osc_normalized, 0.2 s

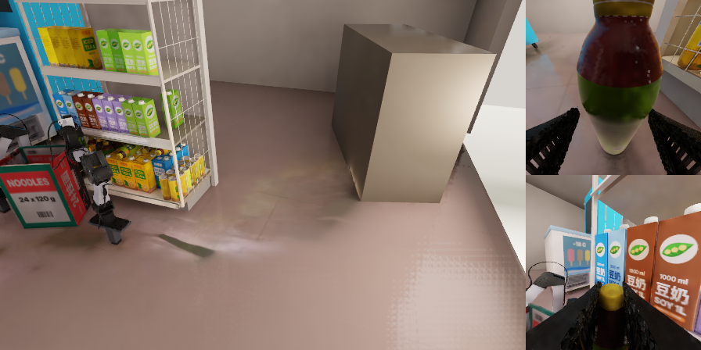R 208 -119 446, 68 66 32, 69 -72 2, 30. L 451 306 18, 93 -24 -28, -25 -97 0, 94. Camera -907 -1571 1074, 80 27 -53, 32 -95 0

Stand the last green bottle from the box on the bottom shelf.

[0.033, 0.021, -0.172, -0.025, 0.024, -0.067, 0.47, 0.043, -0.011, -0.022, -0.003, -0.010, 0.001, -1.00]
